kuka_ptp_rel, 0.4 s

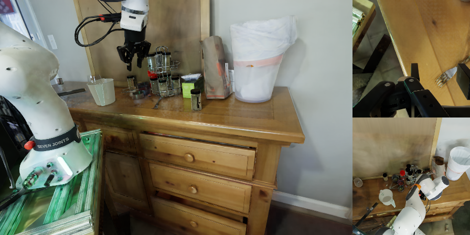R joints -4 -38 15 -154 35 107 57, 294 170 211, -15 39 -91, 89 46 5, 45. Camera 228 -595 325, 25 86 -44, 94 -32 -10

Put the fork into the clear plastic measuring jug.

PTP_REL {A1 -1.53, A2 -1.80, A3 4.38, A4 -5.68, A5 10.74, A6 10.34, A7 14.52}
GRIP(45.0)
